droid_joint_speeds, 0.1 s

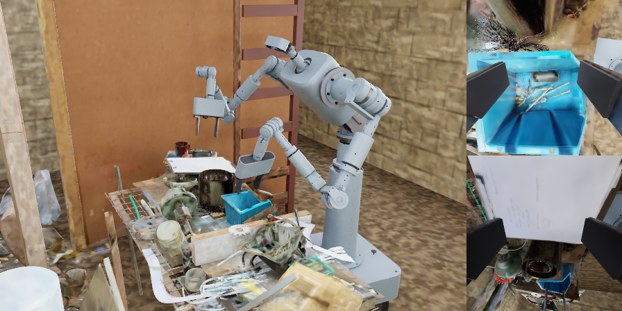R joints -14 59 87 -126 61 129 129, 415 -318 253, 18 22 -96, -98 0 -18, 88. L joints 10 79 117 113 131 114 27, 377 133 144, 8 -41 -91, -98 -18 -1, 83. Camera 1001 1677 896, -32 -88 -34, -94 34 0

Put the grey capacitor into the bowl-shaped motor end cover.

[0.00, 0.00, 0.00, 0.00, 0.00, 0.00, 0.00, 0.01, 0.32, -0.17, 0.26, -0.39, 0.15, -0.77, 0.46, 0.06]
